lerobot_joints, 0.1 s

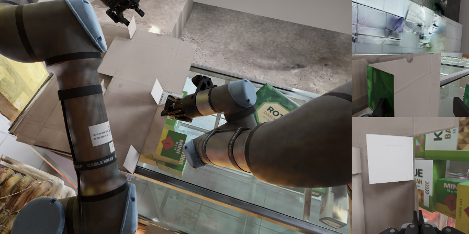R joints -43 -129 -113 10 123 55, 447 192 36, -4 75 -66, 4 -66 -75, 2. L joints -59 -142 -50 -103 51 36, 774 424 108, 4 -71 -71, 5 -70 71, 87. Camera 5 -2 811, 49 17 -86, 32 -95 0
{"right_j1.pos": -42.7, "right_j2.pos": -128.7, "right_j3.pos": -113.3, "right_j4.pos": 10.2, "right_j5.pos": 122.8, "right_j6.pos": 55.2, "right_grip.pos": 2, "left_j1.pos": -58.8, "left_j2.pos": -142.4, "left_j3.pos": -49.8, "left_j4.pos": -102.7, "left_j5.pos": 51.4, "left_j6.pos": 36.2, "left_grip.pos": 99}

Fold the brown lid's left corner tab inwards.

{"right_j1.pos": -42.7, "right_j2.pos": -128.7, "right_j3.pos": -113.3, "right_j4.pos": 10.2, "right_j5.pos": 122.8, "right_j6.pos": 55.2, "right_grip.pos": 0, "left_j1.pos": -59.4, "left_j2.pos": -141.5, "left_j3.pos": -51.2, "left_j4.pos": -101.5, "left_j5.pos": 51.0, "left_j6.pos": 35.5, "left_grip.pos": 100}
